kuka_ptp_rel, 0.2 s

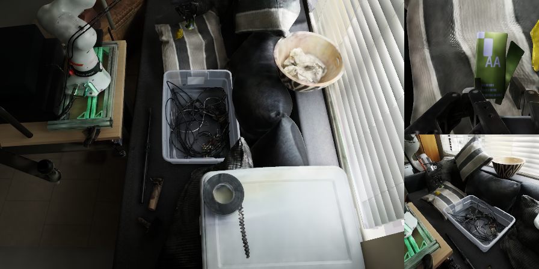R joints 52 56 -2 -86 -24 136 -13, 476 486 -74, 19 -24 -95, -97 11 -23, 38. Camera 472 -891 1128, 2 45 -89, 100 -6 -1

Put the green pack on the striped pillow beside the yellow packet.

PTP_REL {A1 -0.40, A2 -0.11, A3 0.12, A4 -0.31, A5 -0.43, A6 0.35, A7 0.35}
GRIP(0.0)
